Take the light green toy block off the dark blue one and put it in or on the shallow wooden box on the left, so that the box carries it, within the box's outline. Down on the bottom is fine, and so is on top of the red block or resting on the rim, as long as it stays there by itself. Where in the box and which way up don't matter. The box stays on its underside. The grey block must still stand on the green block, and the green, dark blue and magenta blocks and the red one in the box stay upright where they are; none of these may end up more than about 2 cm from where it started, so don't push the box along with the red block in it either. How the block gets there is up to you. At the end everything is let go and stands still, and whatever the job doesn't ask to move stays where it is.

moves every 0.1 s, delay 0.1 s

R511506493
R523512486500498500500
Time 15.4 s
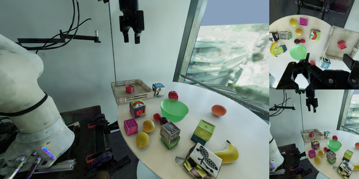C529 R494509369507600505445500584088e386445303

R543522473499497501500
R560531463498495501500
R570537457498494501500
R574539456498493501500
R575538457497493501500
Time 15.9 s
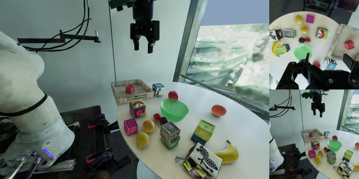C529 R511520357505600506442498582088e397442307

R576536459497493501500
R576536460496493501500
R576537460496493500500
R576539459496493500500
R576541459497492501500
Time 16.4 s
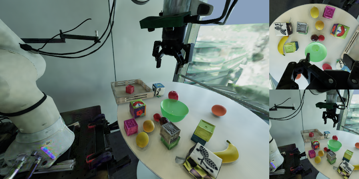C529 R532534343503600504438499578088e416441313

R575543460497492501500
R575545463498493501500
R574549466499493501500
R572552468500493501500
R565552472500494501500
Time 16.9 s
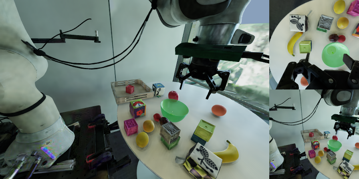C529 R555551327501600500432501573088e440446319

R557551476500494501500
R545544484500495500500
R535538490501496499500
R525526497501497499500
R518517500502498499500
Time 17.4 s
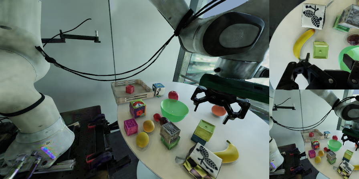C529 R570572318498600498428500569088e460457322

R513506502502498498500
R511500502503499498500
R509497502503499498500
R508496502503499498500
R508496502502499498500
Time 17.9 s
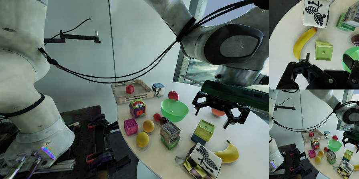C529 R572574318498600498428500569088e463459323

R507497502502499498500
R506498502
R504499501
R502500500
hold
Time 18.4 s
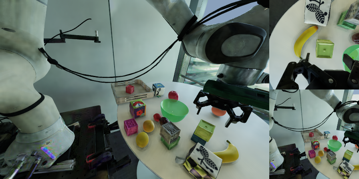C529 R573573318500600500427500568088e464460323

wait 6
R499509500500501500500
R498519500500503500500
R497531500500505500500
R496539500500506501500
R495538500500506501500
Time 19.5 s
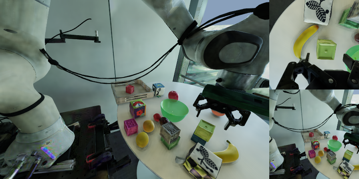C529 R574579318500600500428500569088e465461323

R496533500500505500500
R496522501500504500500
R496514501500503500500
R495506501
R496502501
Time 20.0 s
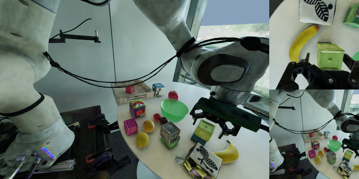C529 R574589318500600500429500571088e470466324

R496500501500503500460
R496500501500503500460
R496500501500503500460
R496500501500503500460
R496500501500502500460
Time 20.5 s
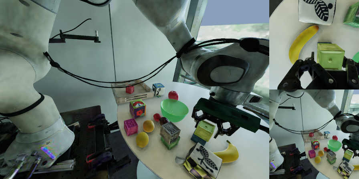C529 R574590318500600500430500571062e470466324

R496500500500501500460
R496499500500501500460
R496500499500500500460
R496499499499500500460
R496499499499500500460
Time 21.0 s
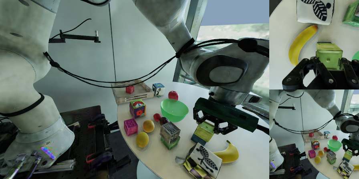C529 R574590319500600500431500573045e470466324

R496500499
R497500499
R498500499
R498500499
R498492499
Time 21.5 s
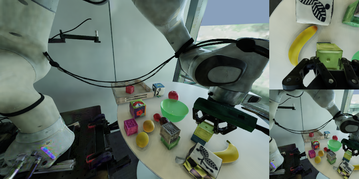C529 R573590319501600500431500573045e469465324

R499485499
R499470499
R499457500
R499454500
R500457499
R500470498
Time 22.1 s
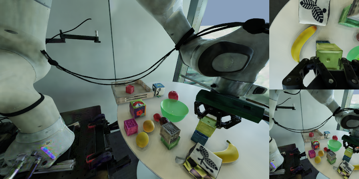C529 R573581319501600501431500573045e465462323

R501483498
R501492498
R501497498
R502497498
R502496498
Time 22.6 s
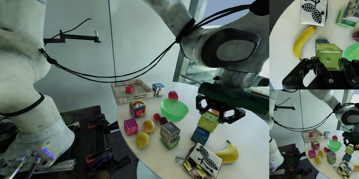C529 R572576319501600501431500573045e463459322

R503496499
R504496499
R504497500
R504498500
R503500499
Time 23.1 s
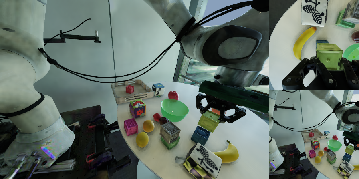C529 R572575319500600500431500573045e463459323

R502502499
R502503499
R501503500
R501503500
R501502500
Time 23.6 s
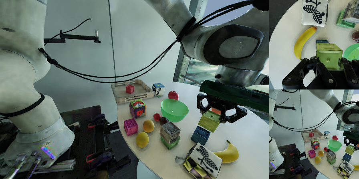C529 R573575318500600499431500573045e463459323

hold
hold
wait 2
R493498514501501500490
R485497528501503500490
R472495552501505500490
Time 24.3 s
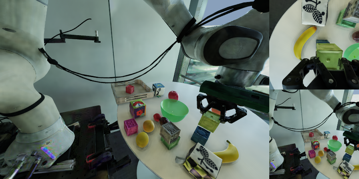C529 R573575319500600499432500573045e463459323

R458493571501507500490
R448491581501508500490
R444489583500508499490
R443489580501509498490
R443491577501509497490
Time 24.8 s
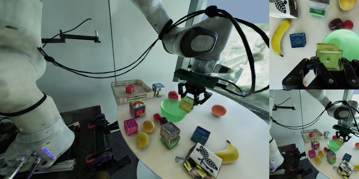C529 R561574347498600499438499579045e456456330

R444493575501509497490
R445495574501509498490
R446497574501509498490
R448498574501509498490
R449501574501510498490
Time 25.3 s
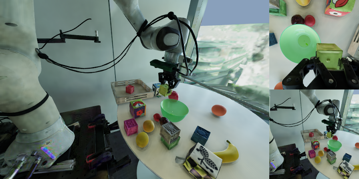C529 R543572379498600499448500585045e447452336

R450502574501510498490
R451506573501509498490
R453510573501509498490
R456520573501509498490
R460529573501510498490
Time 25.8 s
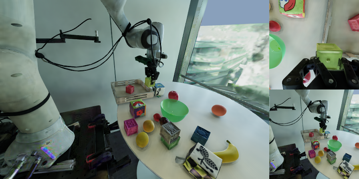C529 R524574410498600499458500591045e442452343

R470542561500509498490
R479551550500508499490
R491554532500505499490
R499553519501503499490
R503543510
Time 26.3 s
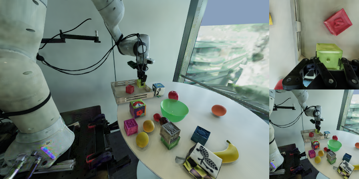C529 R512589430499600499467501594045e444459355

R504534506
R503522505
R502514505
R501508504
R501505504
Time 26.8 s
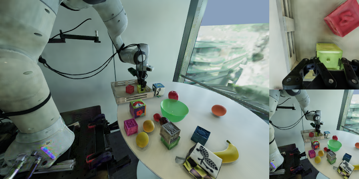C529 R512601431499600498468501595045e448465360

R500503503
R500502503
R500501503
R500501503
R500501503
R499501502
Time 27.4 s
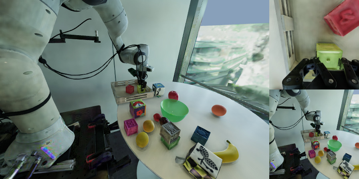C529 R513601431500600499468501595045e448465360

hold
hold
hold
R499500498
R499500498
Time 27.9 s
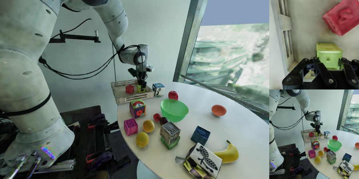C529 R513601432500600500468500595045e449466360

R499500498
R498500498
R498500498
R499499499
hold
R500498499
